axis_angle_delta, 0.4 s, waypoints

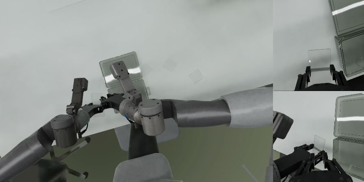R 271 63 142, 18 58 -80, 0 -81 -59, 19. L 236 132 59, -2 -14 -99, -22 -96 14, 46. Camera 381 -93 762, -19 7 -98, -29 -96 -1

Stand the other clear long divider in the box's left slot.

right position: 0.6 0.5 0.2; rotation: 0.97 -0.20 -0.16 2.4; gripper: 1.9
left position: 3.0 0.1 4.7; rotation: -0.94 0.05 0.33 10.6; gripper: 3.9
